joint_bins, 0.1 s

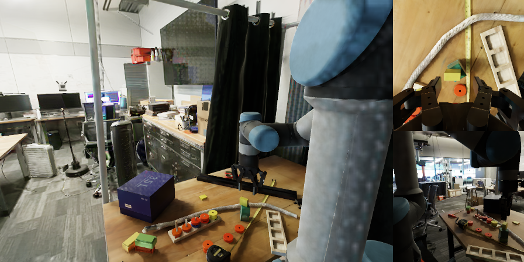R joints -222 -90 124 -124 -90 39, 405 -186 136, 0 0 -100, -99 -15 0, 50. Camera 54 429 552, 70 -67 -25, -70 -71 -2

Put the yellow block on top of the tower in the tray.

129 130 128 126 129 131 149
